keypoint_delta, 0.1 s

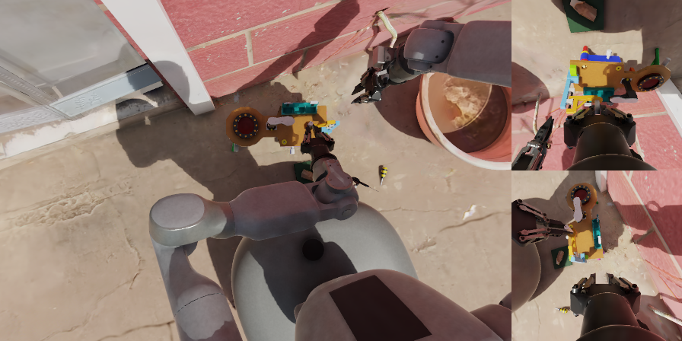R 290 906 266, -23 97 -8, 8 10 99, 25. L 160 914 185, -7 70 71, -100 -1 -9, 11. Camera 1142, 0 100 5, 100 0 0

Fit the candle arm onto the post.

R500500500500500496501500505 L500503500512500501489500499
